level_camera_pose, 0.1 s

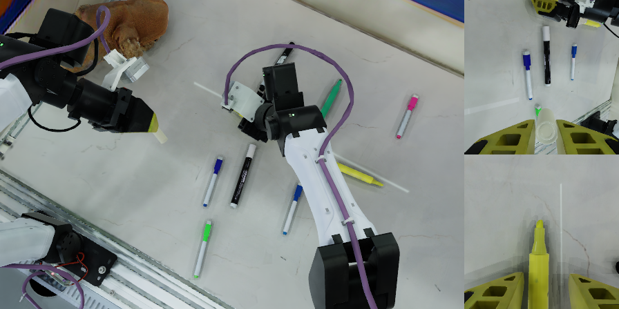R 42 740 309, -33 85 42, 48 -23 84, 33. L -144 584 220, 70 70 -13, 66 -71 -24, 14. Camera 758, 0 96 28, 100 0 0
R511685327467585542548477584033 L464646305570570487566429476014

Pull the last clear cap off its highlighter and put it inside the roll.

R511682328468584544549475584034 L464646305571570487566429476000
